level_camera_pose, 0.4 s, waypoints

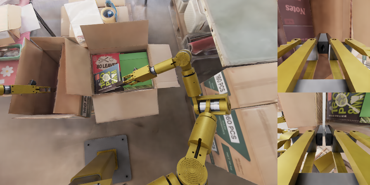R -56 755 245, -77 62 -13, 62 78 6, 5. L -426 822 224, 57 79 23, 82 -57 -6, 0. Camera 1139, 7 96 26, 100 -8 0
R486689311423562487562578506005 L394706306557579523582443494000

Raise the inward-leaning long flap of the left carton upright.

R487685312423563487562578506000 L396705306557579523582443494000
